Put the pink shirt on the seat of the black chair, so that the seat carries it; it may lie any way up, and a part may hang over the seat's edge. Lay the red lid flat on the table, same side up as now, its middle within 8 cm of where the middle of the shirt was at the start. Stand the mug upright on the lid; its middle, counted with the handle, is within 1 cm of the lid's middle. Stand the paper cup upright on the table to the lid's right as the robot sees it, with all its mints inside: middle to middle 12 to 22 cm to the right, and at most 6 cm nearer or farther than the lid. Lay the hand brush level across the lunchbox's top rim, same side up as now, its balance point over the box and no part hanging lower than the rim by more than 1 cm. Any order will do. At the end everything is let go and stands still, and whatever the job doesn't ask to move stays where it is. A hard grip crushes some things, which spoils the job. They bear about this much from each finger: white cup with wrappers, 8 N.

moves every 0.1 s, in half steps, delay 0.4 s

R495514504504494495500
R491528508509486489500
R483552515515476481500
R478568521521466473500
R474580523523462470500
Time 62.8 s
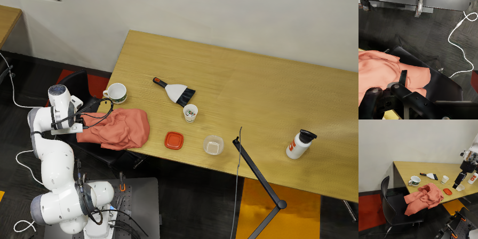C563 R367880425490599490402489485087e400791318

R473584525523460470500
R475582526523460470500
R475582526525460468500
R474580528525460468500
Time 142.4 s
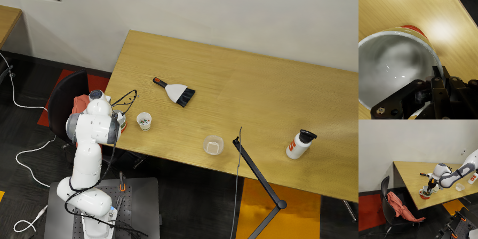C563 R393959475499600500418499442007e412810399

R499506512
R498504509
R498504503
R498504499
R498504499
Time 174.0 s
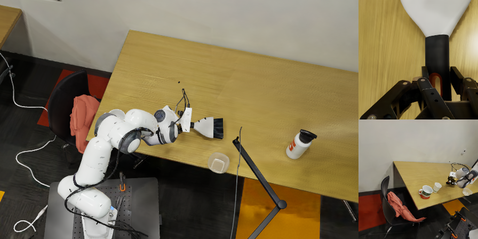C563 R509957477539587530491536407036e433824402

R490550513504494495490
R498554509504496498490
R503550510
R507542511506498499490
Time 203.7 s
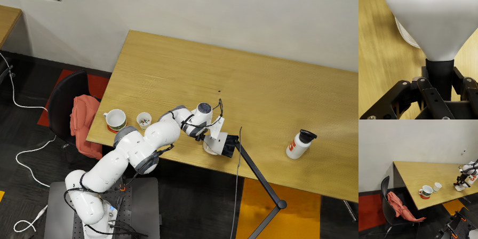C563 R532953453501600499464500407037e455828383

hold
hold
R502498497
R502498497
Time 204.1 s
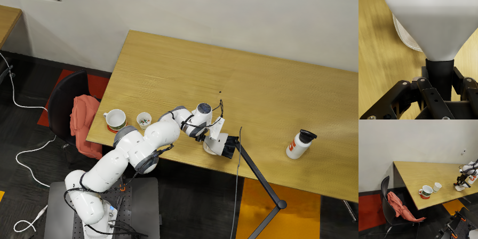C563 R533953452502600499461500408037e454828384

hold
hold
hold
R497506500
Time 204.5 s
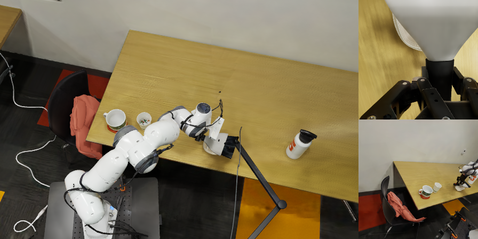C563 R533954452502600499461500408037e454828384

R496510499500498500490
R493516499
R492518501
R493522502
R496524502502498501490
R498522503
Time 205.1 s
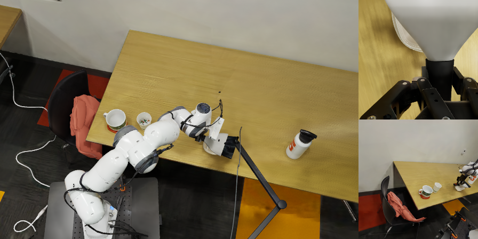C563 R533954452503600498461499408037e454828384

R499516502
R500510503
R500506503500498500516
R500504503500498500516
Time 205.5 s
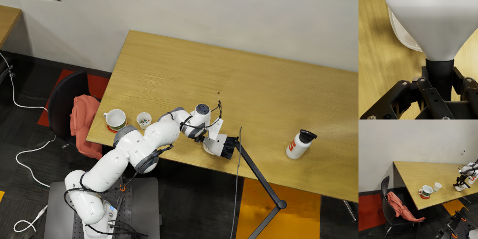C563 R532956452502600498462499408037e454828384

R500504503500498500516
R500504503502498501510
R500504503
R500506503
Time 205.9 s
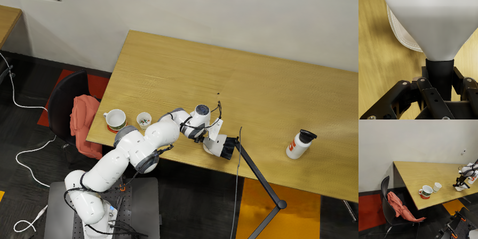C563 R532957452502600498462499407040e455829385

R500504503
R500504503
hold
hold
hold
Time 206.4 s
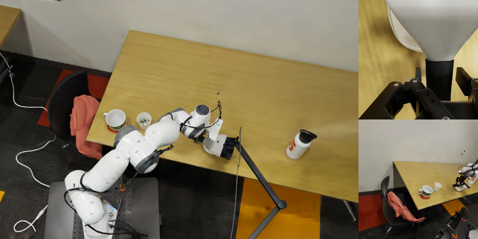C563 R532958452502600498462499407053e455829385

hold
hold
hold
hold
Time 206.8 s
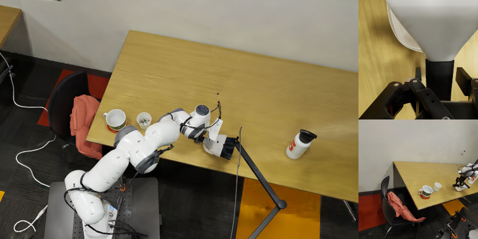C563 R532958452502600498463499407053e455830385

hold
hold
hold
hold
hold
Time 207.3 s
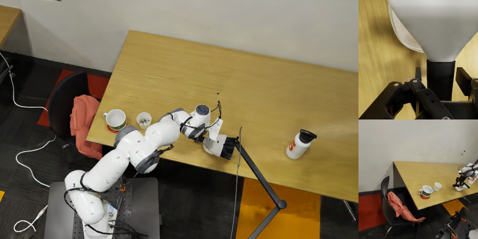C563 R532958452502600499463500407053e455830385

hold
R497474500
R497450500
R497424498
R492404491
R487386487496500502535
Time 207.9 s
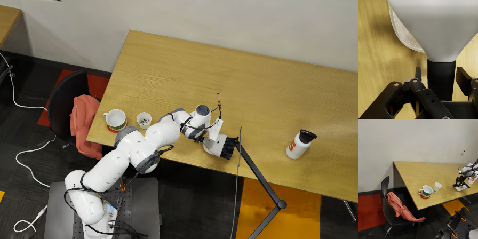C563 R532958452502600499463500407053e455830385

R482378484496500502535
R481382482495500504532
R479392478495500504522
R479426478495500504513
